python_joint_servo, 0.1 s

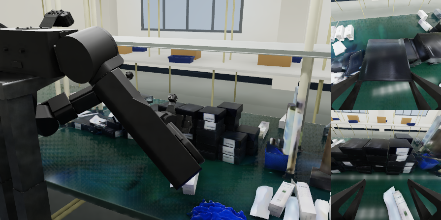R joints -11 40 44 -114 -30 -49 28, 442 -240 210, 93 -2 -38, -1 -100 3, 99. L joints 30 -7 -34 92 12 25 -62, 556 72 235, 78 -13 -61, -17 -99 -1, 96. Camera -549 -744 627, 83 47 -31, 50 -87 0
right.servo_j([-0.201, 0.693, 0.770, -1.995, -0.532, -0.855, 0.489])
right.gripper.move(0.099)
left.servo_j([0.517, -0.127, -0.591, 1.600, 0.209, 0.435, -1.085])
left.gripper.move(0.096)

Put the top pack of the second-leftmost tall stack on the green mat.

left.servo_j([0.458, -0.158, -0.594, 1.721, 0.193, 0.445, -1.095])
left.gripper.move(0.080)
